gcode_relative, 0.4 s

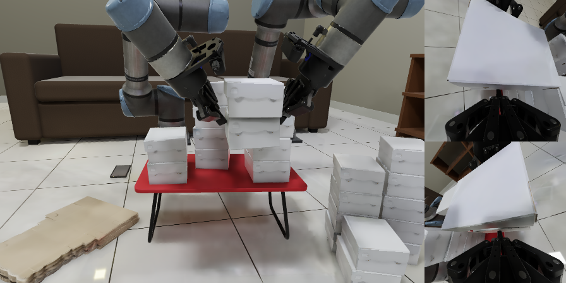R 576 -119 435, -36 58 -73, 86 -9 -50, 0. L 590 19 440, -34 -42 -84, -94 9 34, 1. Camera 1203 -216 569, -95 12 -28, 12 99 1

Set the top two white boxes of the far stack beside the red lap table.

T1 G91 G1 X2.6 Y-3.3 Z-21.2 A0.0 B0.0 C0.0 S0.0
T2 G91 G1 X2.7 Y-3.3 Z-21.7 A0.0 B0.0 C0.0 S0.4
